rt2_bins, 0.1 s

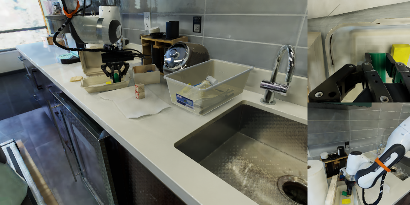R 569 359 30, 6 16 -99, -87 49 3, 27. Camera 77 -441 370, 60 65 -46, 72 -70 -5

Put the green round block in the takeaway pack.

0 128 128 129 128 128 128 255
